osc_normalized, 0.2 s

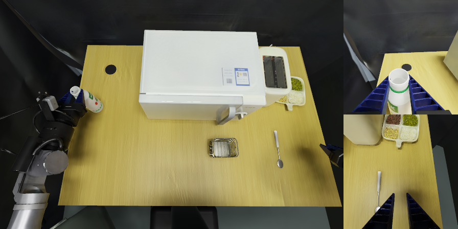R 352 -507 151, 58 -1 -82, -2 -100 0, 25. L 558 435 183, 98 -4 -21, -4 -100 0, 35. Camera 296 70 750, 28 0 -96, 0 -100 0

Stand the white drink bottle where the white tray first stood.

[0.000, 0.000, 0.000, 0.000, 0.000, 0.000, 0.51, 0.000, 0.000, 0.000, 0.000, 0.000, 0.000, 0.45]
